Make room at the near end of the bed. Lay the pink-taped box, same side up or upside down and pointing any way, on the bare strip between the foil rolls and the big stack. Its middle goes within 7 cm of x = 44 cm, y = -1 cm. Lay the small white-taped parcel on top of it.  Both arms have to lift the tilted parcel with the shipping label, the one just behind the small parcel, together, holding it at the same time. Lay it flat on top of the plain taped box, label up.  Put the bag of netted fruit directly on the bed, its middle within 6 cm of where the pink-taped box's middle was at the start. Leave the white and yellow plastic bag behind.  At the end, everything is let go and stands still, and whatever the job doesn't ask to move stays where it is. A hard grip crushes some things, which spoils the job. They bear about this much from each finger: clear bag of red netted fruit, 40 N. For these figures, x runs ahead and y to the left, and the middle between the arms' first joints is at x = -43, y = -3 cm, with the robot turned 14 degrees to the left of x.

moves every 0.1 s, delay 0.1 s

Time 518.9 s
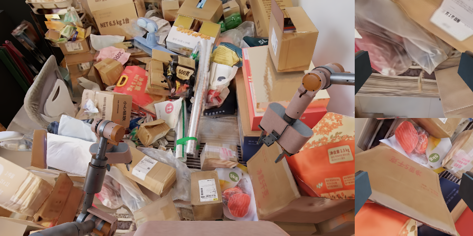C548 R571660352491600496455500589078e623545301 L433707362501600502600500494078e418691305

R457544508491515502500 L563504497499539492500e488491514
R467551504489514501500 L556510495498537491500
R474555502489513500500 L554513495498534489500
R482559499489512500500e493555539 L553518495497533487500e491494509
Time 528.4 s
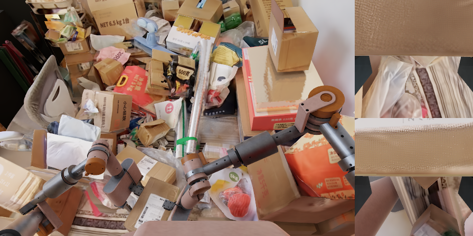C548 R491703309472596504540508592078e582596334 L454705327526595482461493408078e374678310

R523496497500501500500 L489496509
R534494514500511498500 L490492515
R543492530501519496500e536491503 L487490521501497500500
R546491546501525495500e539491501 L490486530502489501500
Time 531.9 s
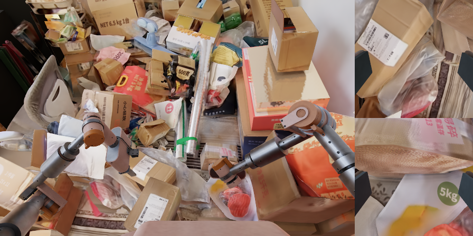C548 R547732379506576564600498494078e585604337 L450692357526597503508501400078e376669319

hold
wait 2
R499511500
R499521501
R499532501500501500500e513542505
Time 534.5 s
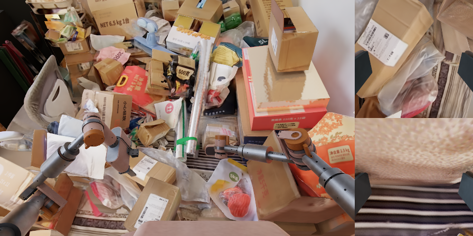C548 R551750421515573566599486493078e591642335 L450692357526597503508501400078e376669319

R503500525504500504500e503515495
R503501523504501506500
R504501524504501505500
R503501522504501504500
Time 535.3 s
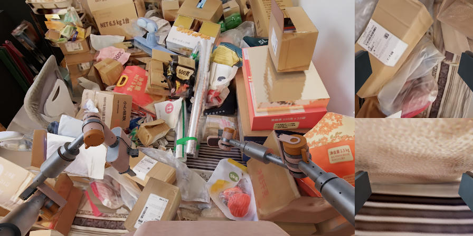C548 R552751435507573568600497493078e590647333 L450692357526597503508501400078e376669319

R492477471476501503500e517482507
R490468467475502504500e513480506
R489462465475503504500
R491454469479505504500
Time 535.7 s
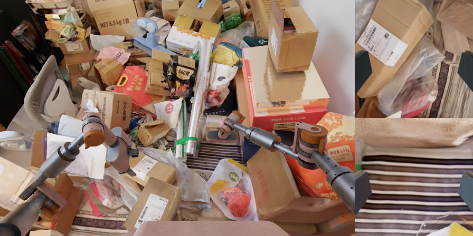C548 R549741421506591540600497493078e595639336 L450692357526597503508501400078e376669319

R492449472482508504500
R496448478486509504500
R497449483490511503500
R500461489494509502500
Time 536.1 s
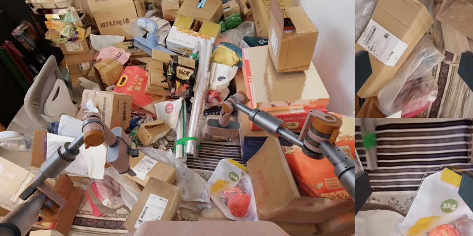C548 R547722410504599516598499482078e596629338 L450692357526597503508501400078e376669319

R499473493496506502500
R500487497498503501500
R500496500
hold
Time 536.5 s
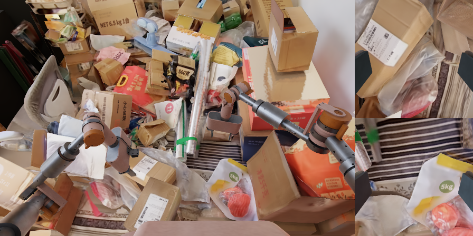C548 R546713407503599511597500475078e597624338 L450692357526597503508501400078e376669319

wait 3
R496500498e499499500
R486499491500499501500e498495500
R475499480499497502500e497490500
R466501466498496502500e495486500
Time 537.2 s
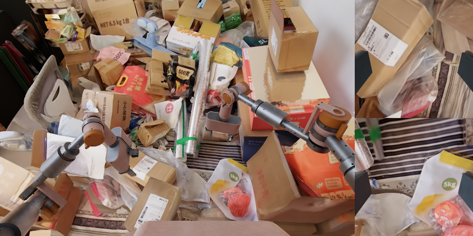C548 R543712405501599510597501474078e597622338 L450692357526597503508501400078e376669319

R465505453496496501500e493482500
R471511439494496499500e491478500
R483517429491499496500e490476499
R500522421488501494500e489475498
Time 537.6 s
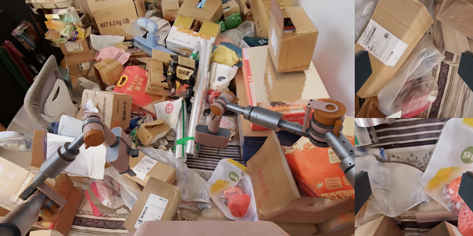C548 R529715384500600503597501477078e594615338 L450692357526597503508501400078e376669319

R517524419487504491500e490473498
R533522422488508488500e490473497
R544518430489511487500e491475496
R548513439490512486500e491477496
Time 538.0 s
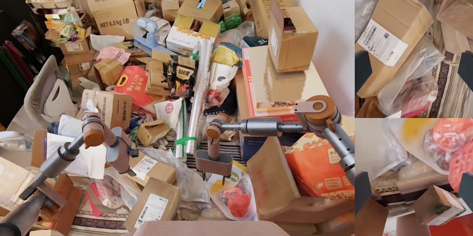C548 R538725348512598482592482466078e590604337 L450692357526597503508501400078e376669319

R546509452492511487500e491481496
R537505465494509490500e494486497
R524502481497506493500e497491498
R510500493499502497500e499496499
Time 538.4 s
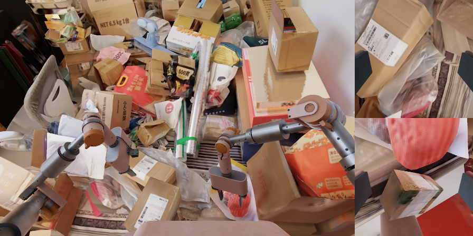C548 R551727333522593471584467457078e587598336 L450692357526597503508501400078e376669319

R502500498
hold
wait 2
R502509498
R504519496500500499500
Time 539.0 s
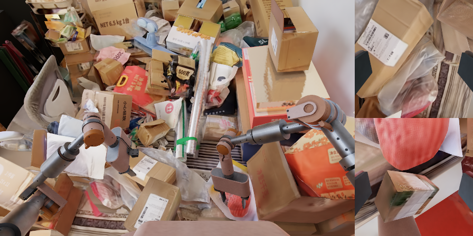C548 R553728333523593471583466456078e587599336 L450692357526597503508501400078e376669319

R505526494500500498500
R505528493500499498500e507532506
R506526493e513532506
R505523492
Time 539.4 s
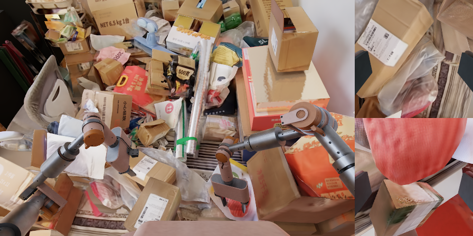C548 R555738330526592472583464457078e587606337 L450692357526597503508501400078e376669319

R504518493
R504516494
R506514498e514521502
R506512501e517522502
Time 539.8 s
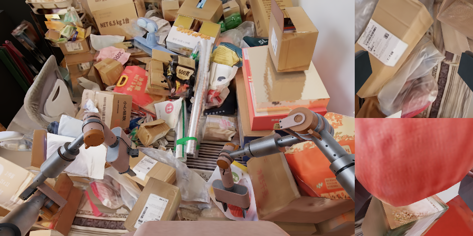C548 R557745328526592471583464458078e589613338 L450692357526597503508501400078e376669319

R504510501
R504508501
R503505501500500500493
R501502501500500500493e505506500
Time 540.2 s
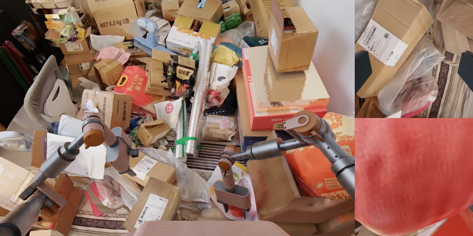C548 R558748328526592471583463457078e593619339 L450692357526597503508501400078e376669319

R501501501500500500486e505505500
R501501501500500500493
R501501501501500500493
R501501501501500500493
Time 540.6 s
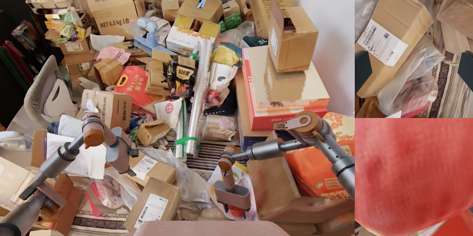C548 R558748328526592470583463457077e594620339 L450692357526597503508501400078e376669319

hold
hold
hold
R500492503
R498484505
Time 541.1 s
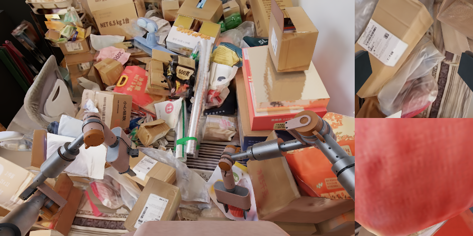C548 R558748328525592471583464457077e594619339 L450692357526597503508501400078e376669319

R495476508
R492471510e506489500
R485468519502501500490e504490500
R478467528504501501490
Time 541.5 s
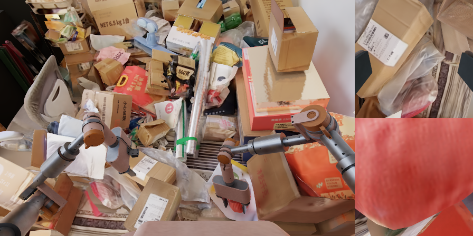C548 R556739332525592471582464456074e595615339 L450692357526597503508501400078e376669319

R473481540510503503486
R471496548515506505486
R472503550517507505486e492504499
R473504550517507504486e491507499
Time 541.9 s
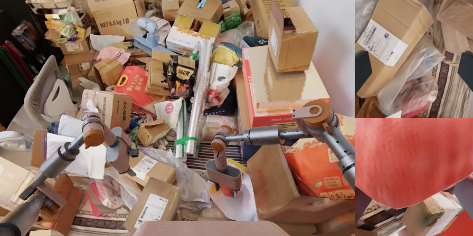C548 R546733349520597485581475447070e592611338 L450692357526597503508501400078e376669319

R471504549517507505493
R471504550517506505493
R472504550517506505493
R472505550517507505490e484516497
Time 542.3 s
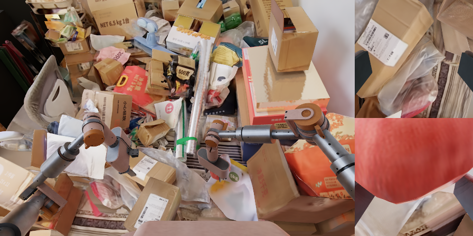C548 R534735373512599511575498433069e586615338 L450692357526597503508501400078e376669319

R476511546515505504490e485525497
R479518542513504504490
R490528528507503502490
R499536518
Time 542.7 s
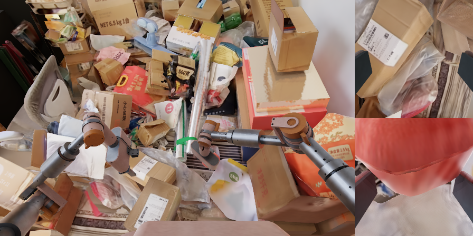C548 R527740388509596527571513430068e580623336 L450692357526597503508501400078e376669319

R502534509e495538493
R501530505e498533493
R501524501
R500520499
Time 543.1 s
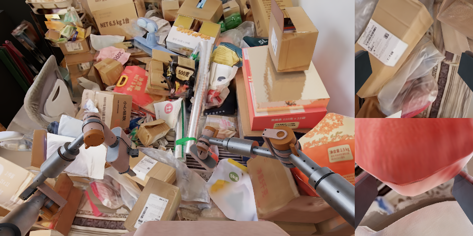C548 R526754392509596528571514431066e577636334 L450692357526597503508501400078e376669319

R504514498
R508509496
R511504495
R512502494e517504503
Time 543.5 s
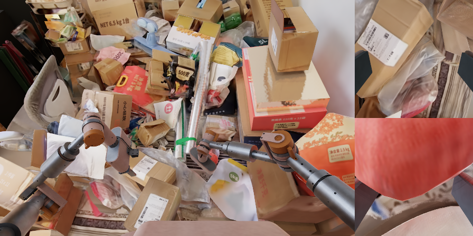C548 R527758391508596528571514431065e578640333 L450692357526597503508501400078e376669319

R509501496e515506502
R505501498
R500502500
R497503502
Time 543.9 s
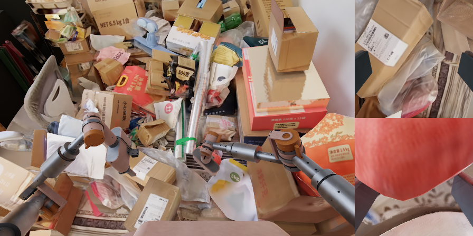C548 R529758390508596528571514431065e582641333 L450692357526597503508501400078e376669319

R497505501
R498505501e500512496
R500503501e502510497
hold
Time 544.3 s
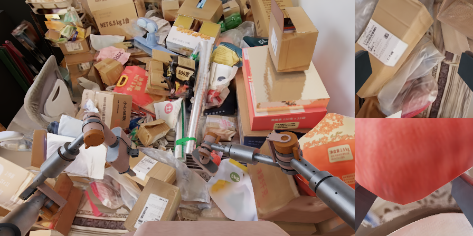C548 R529760390509596528570514430065e581643333 L450692357526597503508501400078e376669319

hold
hold
R500500500500500500514
R500500500500500500515
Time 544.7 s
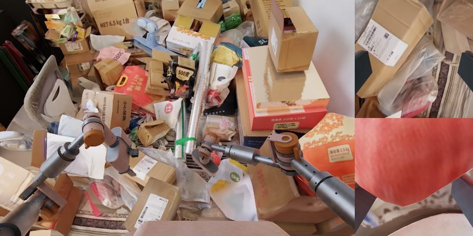C548 R529760390509596528570514430068e581644332 L450692357526597503508501400078e376669319

R501500500500500500506
hold
hold
hold
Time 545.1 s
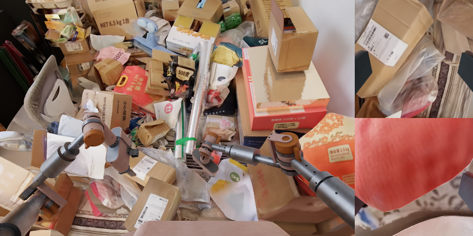C548 R529760391509596528570514430078e582643333 L450692357526597503508501400078e376669319

R499491497
R498482495
R497474493
R497470493500498500500
R499471492497486499500
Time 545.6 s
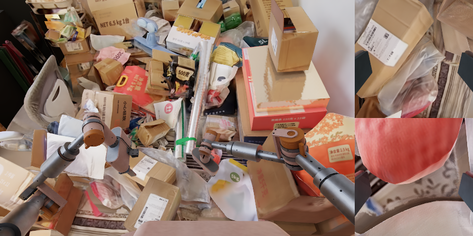C548 R529753388509596528570513430078e585639335 L450692357526597503508501400078e376669319

R501474492495476498500e525488506
R503477491492466498500e529492505
R503479489489457498500
R505478490488453497493
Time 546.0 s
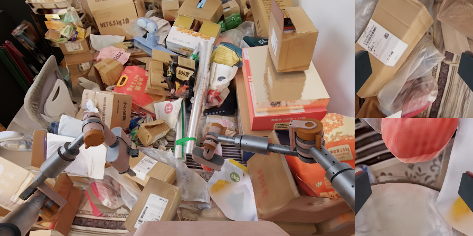C548 R529742383502598519597503474078e594633337 L450692357526597503508501400078e376669319

R505477489488451497493
R504477489487451497486
R505477489487451497486
R505477489487452497486
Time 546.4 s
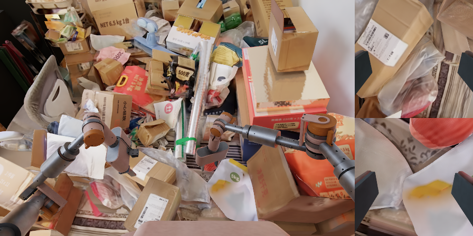C548 R532734379500600502591499541063e597630338 L450692357526597503508501400078e376669319

R504477489488452497486
R502480491490459497486
R502483492491465497486
R501488494494475498486
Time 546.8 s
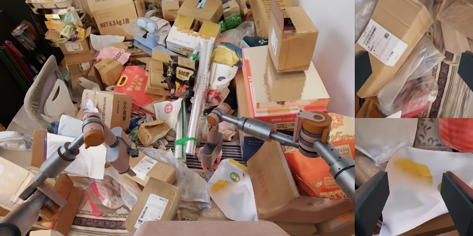C548 R534726374509599487545507589043e591627338 L450692357526597503508501400078e376669319

R500492497496485499488
R499496499498492500493
R499498500
hold
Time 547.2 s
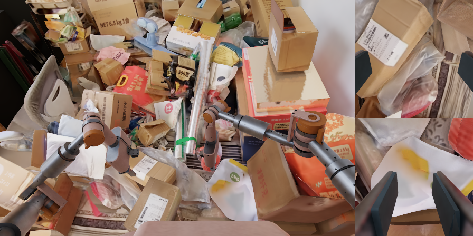C548 R535723373513598485527511596030e587626337 L450692357526597503508501400078e376669319

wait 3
Re499500500
R498500500501501499500e499499500
R497500500503502499500e499498500
R495500499505502499500e501496501
R494500499506501499500e500495501
